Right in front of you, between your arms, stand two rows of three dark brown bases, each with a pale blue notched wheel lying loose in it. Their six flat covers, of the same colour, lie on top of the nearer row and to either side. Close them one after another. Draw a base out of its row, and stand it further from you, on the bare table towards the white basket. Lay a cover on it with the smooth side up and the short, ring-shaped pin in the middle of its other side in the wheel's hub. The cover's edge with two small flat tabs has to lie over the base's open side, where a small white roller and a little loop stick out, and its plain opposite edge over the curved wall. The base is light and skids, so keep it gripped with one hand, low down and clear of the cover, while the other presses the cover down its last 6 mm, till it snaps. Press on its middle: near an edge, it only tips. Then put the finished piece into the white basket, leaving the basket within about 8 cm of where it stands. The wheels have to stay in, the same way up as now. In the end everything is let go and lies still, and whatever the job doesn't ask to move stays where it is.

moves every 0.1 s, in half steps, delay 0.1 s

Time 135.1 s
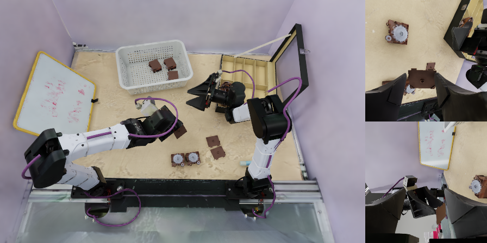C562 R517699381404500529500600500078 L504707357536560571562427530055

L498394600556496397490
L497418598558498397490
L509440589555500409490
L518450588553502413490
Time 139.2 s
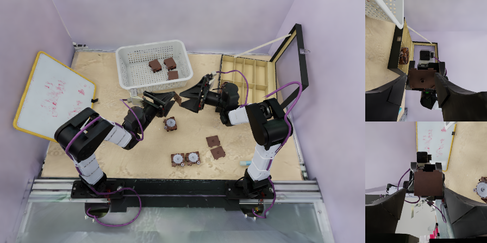C562 R509698378405503531505600504078 L503698382551501586501400500055

R500508504500506498500
R502504504
R502504502
R502504502
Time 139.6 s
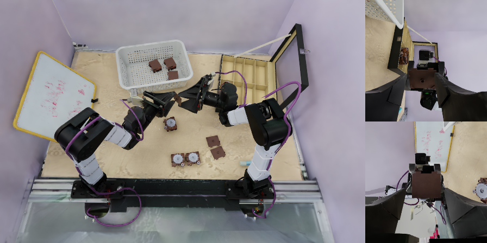C562 R509698378406504533505600503078 L503698382551501586501400500055

R502504502
R502504500500504498460
R502502500500502498460
R500500500502502498460
R500498500502500500460
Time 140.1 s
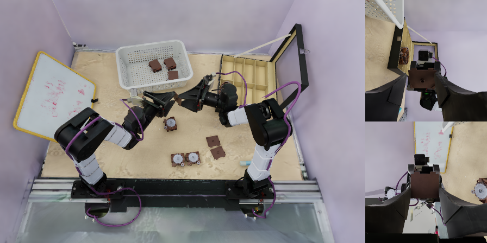C562 R509699378406505534506600503056 L503698382551501586501400500055

R500498500502500500460 L500500500502498500524
R500498500502500500460 L500500500502498500524
L498500502502498500523
hold
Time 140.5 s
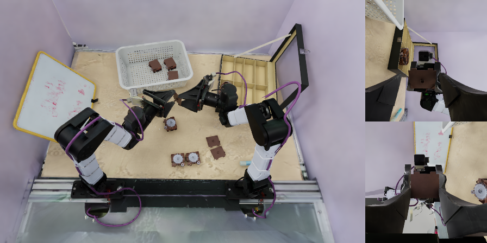C562 R509699379406505534506600504056 L503698382550501586501400500078

R508498503 L495500493
R515498509 L493502485
R527500515509494493490 L486510475503506508500
R536504520517492486490 L477518466506510517500
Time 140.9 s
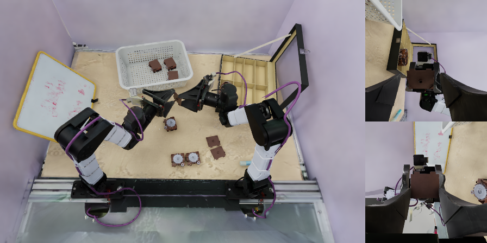C562 R509699379406505534507600504056 L502697382550499586501400499078

R533510515535482473490 L474528459517518532509
R526510504550472463490 L476534457526528545509
R515516491561462454490 L477546464534536560506
R510526481565458446490 L483552464539544570500
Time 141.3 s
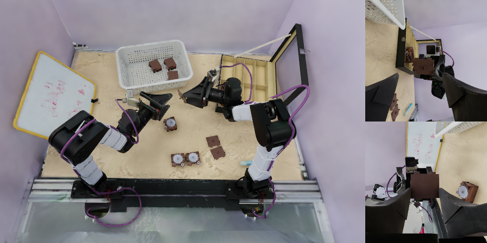C562 R514701382406512532519596521056 L498699378555500584514401491087

R512538477566456444490 L488556461543550576500
R515548471564456442490 L490568455540552582500
R513552465563450446490 L490576453542554580500
R512552463563446452490 L490580453545556579500
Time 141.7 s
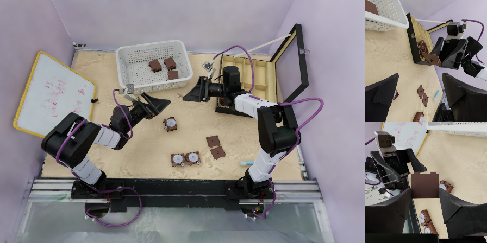C562 R515703382407528523536575556056 L495704376567503574542416465087

R513546469564440462490 L488582457551558571500
R515542473563434470490 L488578459556560564500
R514542475563428474490 L488570461563564554500
R513550471558424478490 L486574460566566549500
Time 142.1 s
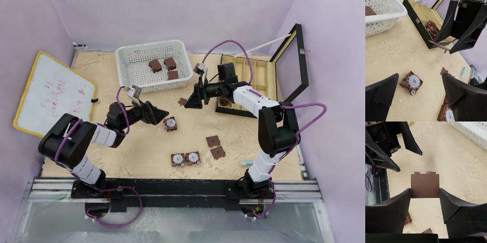C562 R517707380410543510527537589056 L491714372581511557554450432087

R510556463552422479490 L488570461566566543500
R510554461550422481490 L490560463567566539500
R509554465542432484490 L497554466559560530500
R509556469535442487490 L501556472550552525500
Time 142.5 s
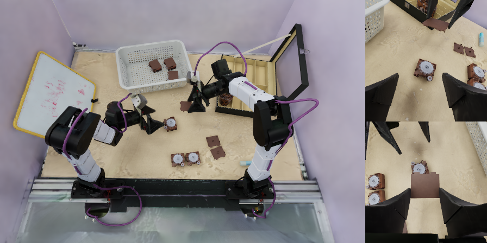C562 R518713379415552495500510599056 L489723370590515540543480412087

R508554475519460492490 L505570472531538517500
R506548480507476495490 L506578475515528511500
R501534486498486498490 L508562481506518505500
R499524488492494499490 L508542485504512500500
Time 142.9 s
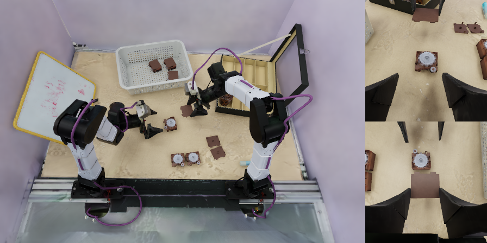C562 R520718377420558487480493598056 L489734368594519528529500404087

R497520486488496501490 L509516489502510498500
R498518484484498500490 L507506489500510498500
R498518482484498500490 L505504486496508498500
R498518482482500500490 L504508484494508497500
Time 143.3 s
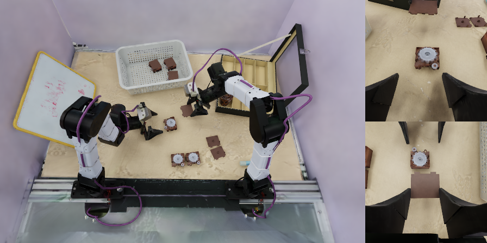C562 R520719377420559487478492597056 L489735369594518529528504404087

R498514484484500500490 L504508482492508497500
R495506487488500501490 L504510482492508499500
R495496493494500503490 L504512482490508499500
R494490497 L501510486492506499500
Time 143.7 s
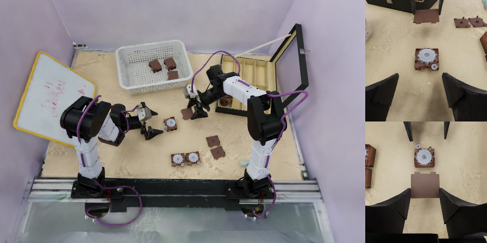C562 R520722375421559483478498597056 L489734368595517527527504404087

R494488501 L501512490492502501500
R496490504 L501508494494500501500
R496490504 L500504496
R498494504
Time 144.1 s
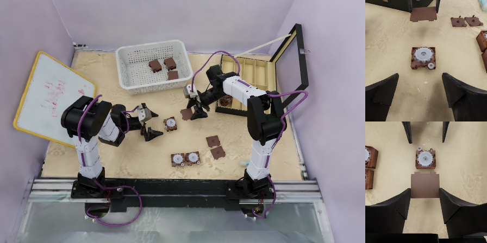C562 R520721375420558483477498597056 L489736367595518524525502403087

hold
hold
hold
hold
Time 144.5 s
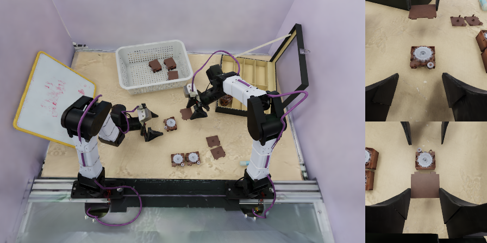C562 R519721375420557483478499597056 L489736367595518524524501403087

R490500499504500500490 L502500502
R480500498506500503490 L506502503
R453502491510500505490 L514506505
R431506485515500508490 L520512506500500500500
R417508482519500510490 L525514510
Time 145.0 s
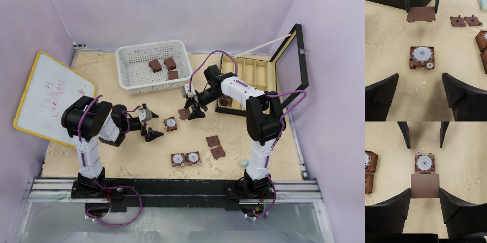C562 R514723373420557482477499597056 L491737366595519524524500403087

R411500489523502512490 L527512515
R427500505523504510490 L527504517506498499500
R446506515521506508490 L524502518506498497500
R472516519516508502490 L520500518506498497500
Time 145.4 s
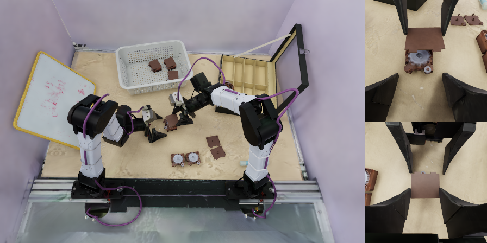C562 R501724368417553481474493596056 L494739366596519522523499403087

R492528519510508497490 L516498518506498499500
R502532516507508495490 L511496513506496499500
R507536511503506492490 L507494513506498499500
R507536509503506490490 L503496510506498499500
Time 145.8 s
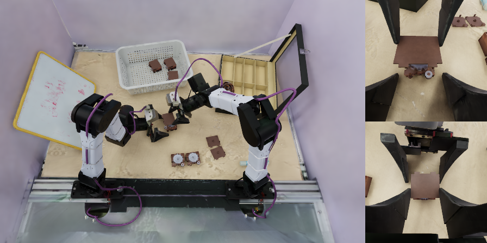C562 R499724370416551484476490596056 L496740367596519522523499403087

R509534507503506490490 L503496510
R509528507505506492490 L503496510
R507524507505504492490 L501496510
R507524507505504492490 L501498506
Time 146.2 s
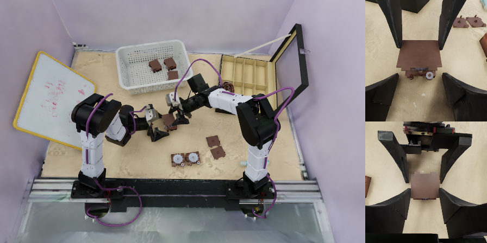C562 R499725370416552484476492597056 L496739368596518523524500403087

R507524507505504492490
R507522507505504494490
R506518505504502496490
R502510502
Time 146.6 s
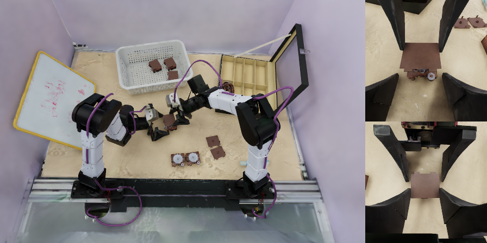C562 R501728370417554486477491597056 L496739368596518524524501403087

hold
hold
hold
hold
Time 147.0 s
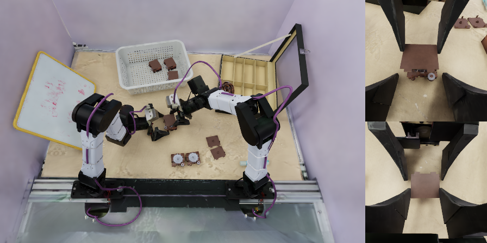C562 R501728371417555487478490597056 L496739368596518524524501403087

hold
R500504498498500500490
R500510496496500498490
R502518496494500497490
R503526494492500495490
R503528494492500495490
R502524496492500495490
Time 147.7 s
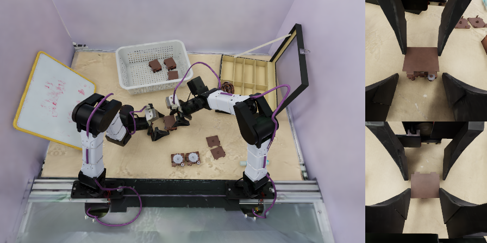C562 R501731370418556485478492597056 L496739368596518524524501403087

R502518496494500497490
R502516496
R502512498
R502512498
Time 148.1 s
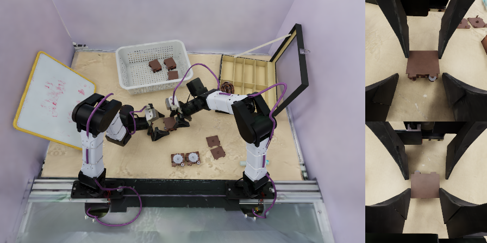C562 R501733370419556485477494597056 L496739368596518524524501403087

R502512496
R502512496
R502502498498500498523
R502494500500500500523
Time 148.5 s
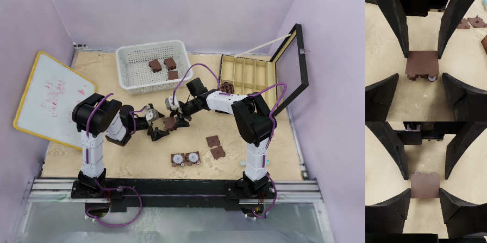C562 R501733370418556485477493597056 L496739368596518524524501403087

R500484500500500500522 L500500500498500500460
R496476500 L500500500498500500460
R490458503502500502500 L500500500498500500460
R485442505 L500500500498500500460
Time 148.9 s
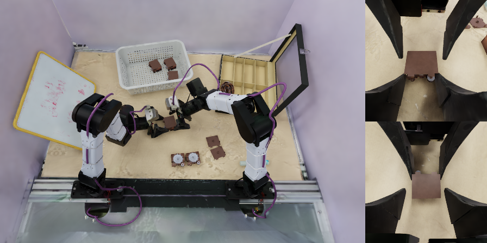C562 R501733370418556485477493597078 L496739368596518524524501403056

R483434508504502502500 L500500500498500500460
R483428510506502505500 L500500498498500500460
R489436509506502503500 L498500498
R493444507506502503500
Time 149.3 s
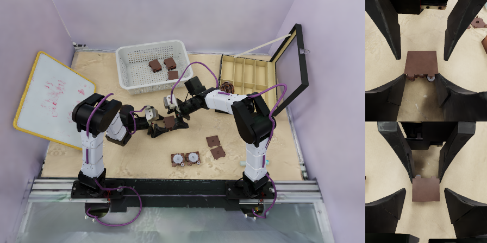C562 R499730370419556484477494597078 L496739369596518524524501403057

R495448510506502503460
R495452510506502503460
R497468508502502502460
R497482506500502500461
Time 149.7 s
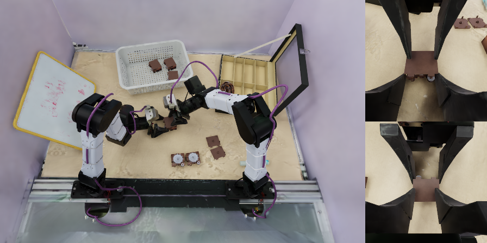C562 R499729370419556484477494597035 L496739369596518524524501403057

R500504502494502497465
R502524498490502495483
R502534496489502493500
R505544494487502491500
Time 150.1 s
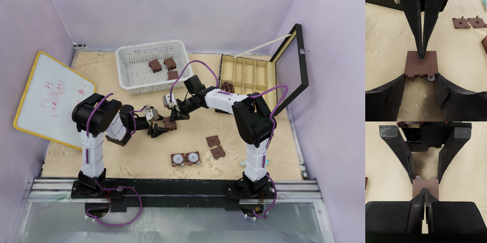C562 R499731370419556483477496597000 L496739369596518524524501403057

R521552488486504483500
R538568480485508470500
R559598468480510458500
R581626456473512445500
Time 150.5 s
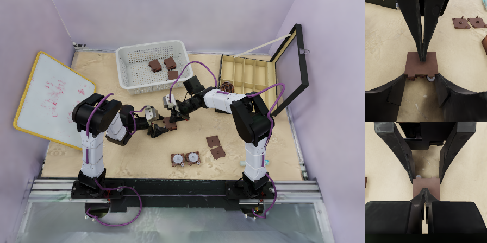C562 R499732370420557483477498597000 L496739369596518524524501403057

R602650438466512432500
R626672422462514420500
R652692404455514407500
R676714386450514393500
R680706387452514391500
R686710381450514389500
R680704387452514393500
R671698392454514397500
R639668415462512416500
R604638438468512433500
R577602455477510452500
R547568474485508468500
R524536484489504485500
R500498498498500502500
hold
R504504498
R504506496
R504506498
R504506498
R504506498
R504506498
R504506498
R504506498
R504506498
R504506498
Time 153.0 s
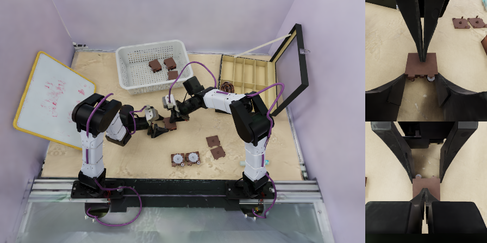C562 R499732370420557483478498597000 L496739368596518524524501403057

R504506498
R504506498
R504506498
R504506498
R504506498
R504506498
R504506498
R504506498
R504504498
R502504498
R502504498
R502504498
R502504500
R502504500
R502504498 L498502500500500500514
L494502499500500500509
R502504498 L494502497500500500509
L498498504
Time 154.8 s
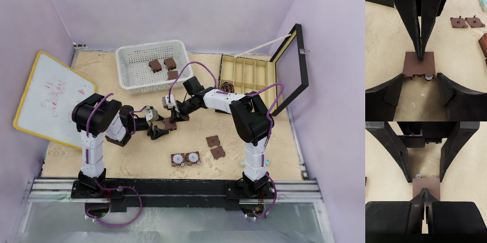C562 R499733370420558483478499598000 L496739367596518522523499403066

L497498506
L497498506
L497498506
L497498506
L497498506504498500460
L499498506504498500460
L502498504504500500460
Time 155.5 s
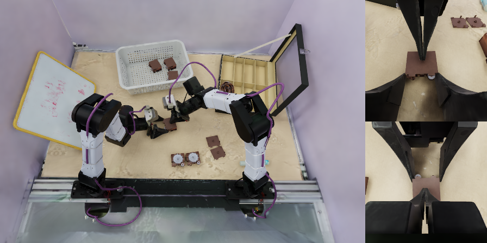C562 R499732369420557482478500597000 L496739367596518523523499403057

L502498504504500500460
R517530494495504485500 L502498504504500500460
R534558485490506475500 L502498504
R551582473483508464500 L502498504
R570608463479510452500 L502498504
R591632449474510439500 L500498504
R611656434469512429500 L500498504
R632672422464512416500 L500498504
R653684410461512406500 L502498504
R675700392456512393500 L502498504
R699718377451512381500 L500498504
R706720369450510377500 L500498504
R714724366448510374500 L500498504
R705718371449510379500 L502498504
R697712376451512383500 L502498504
R667690396458510397500 L502498504
R637668417464512414500 L500498504
R611640436471510429500 L500498504
R585614454477510444500 L500498504
R559584470484508458500 L502498504
R536554483491506473500 L502498504
R516518498497502488500
R497494506502500500500 L500498504
R500496504 L500498504
L500498504
hold
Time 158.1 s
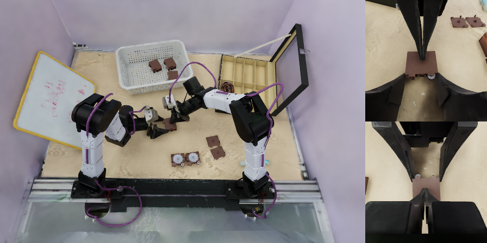C562 R499733369420557482477500597000 L496739367596518523523500403057

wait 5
R497488506502500500500
R495474506504500502500
R503468508
R511464509
R529454511502504500500 L500492502502498498490
R545444510502508498500 L500484502504498498490
R568438507499524494540 L499456506504498498490
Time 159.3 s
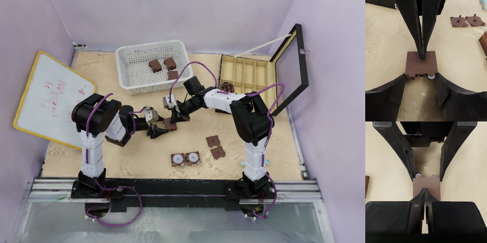C562 R502732369421559482479502598000 L496739368596518522522502403057

R576432499499536494540 L497430508504498500490
R574432485497552492540 L494388516500500504490
R563432488499566490538 L492370519491502511490
R553438491499578488534 L484378537480502520490
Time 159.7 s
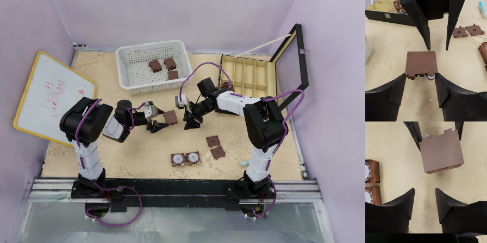C562 R518731363427568494503512599054 L497720372596513524522515404057

R550446501501586488522 L476402544467502527490
R550450505501592486500 L464454563459504532490
R552454505501594486500 L459496574455504534490
R550454503501594486500 L453528594463506531490
